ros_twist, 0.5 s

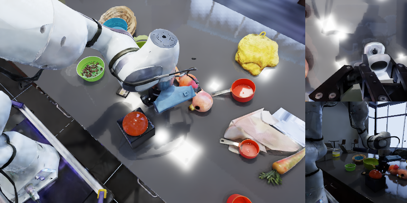R 444 -221 31, -4 1 -100, -91 41 4, 32. Camera 172 -426 723, 34 29 -89, 63 -77 -1

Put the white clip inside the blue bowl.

twist: {linear: {x: -0.001, y: 0.000, z: 0.055}, angular: {x: 0.00, y: 0.00, z: 0.01}}
gripper: {position: 0.000}
